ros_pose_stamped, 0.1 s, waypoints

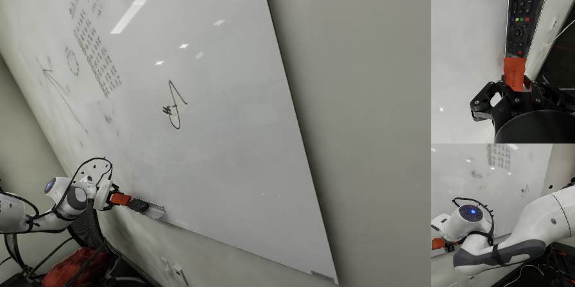R 854 303 256, 74 -10 -67, -59 37 -71, 54. Camera -32 -513 609, 95 23 -23, 15 -93 -33
pose: {position: {x: 0.8542, y: 0.3033, z: 0.2556}, orientation: {x: -0.493, y: 0.768, z: -0.265, w: 0.311}}
gripper: {position: 0.0543}

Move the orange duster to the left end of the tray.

pose: {position: {x: 0.8257, y: 0.2565, z: 0.2559}, orientation: {x: -0.483, y: 0.782, z: -0.280, w: 0.277}}
gripper: {position: 0.0149}
